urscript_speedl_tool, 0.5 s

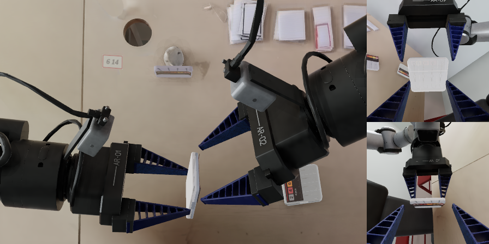R 33 509 -32, -82 41 -40, 1 70 72, 88. L 3 538 -62, 99 8 -8, -1 -70 -71, 64. Camera 721, 1 100 6, 100 -1 0

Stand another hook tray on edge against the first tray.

speedl(in_tool([-0.002, -0.001, 0.020, 0.00, -0.01, 0.00]), a=5) # right
rq_move(39) # right
speedl(in_tool([0.000, 0.000, 0.000, 0.00, 0.00, 0.00]), a=5) # left
rq_move(198) # left
